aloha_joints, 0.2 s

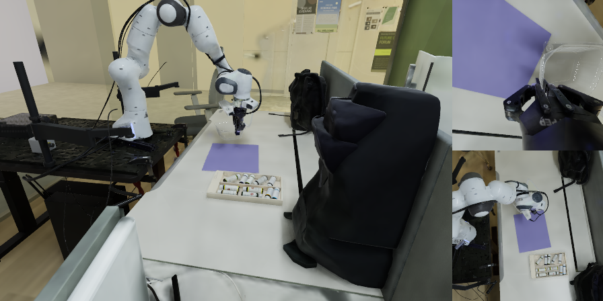R joints 0 28 14 -128 10 151 -27, 500 155 73, -11 17 -98, -48 85 20, 8. Camera 682 -1194 570, -16 90 -41, 98 18 0
[-0.005, 0.487, 0.247, -2.230, 0.180, 2.639, -0.473, 0.10]

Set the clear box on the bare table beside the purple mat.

[0.076, 0.509, 0.248, -2.189, 0.168, 2.650, -0.380, 0.00]
